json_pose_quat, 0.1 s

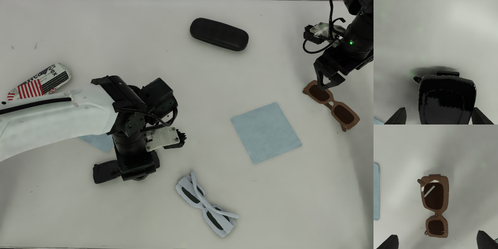R 430 -335 101, -2 0 -100, 60 -80 -1, 79. L 258 107 23, -3 2 -100, -95 -31 2, 70. Camera 2 -2 712, 45 0 -89, 0 -100 0
{"right": {"position": [0.430, -0.335, 0.101], "rotation": [0.004, -0.949, -0.315, 0.007], "gripper": 0.079}, "left": {"position": [0.258, 0.107, 0.023], "rotation": [0.002, -0.808, 0.589, 0.017], "gripper": 0.070}}

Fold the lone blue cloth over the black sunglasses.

{"right": {"gripper": 0.080}, "left": {"position": [0.258, 0.102, 0.021], "rotation": [0.002, -0.805, 0.593, 0.008]}}
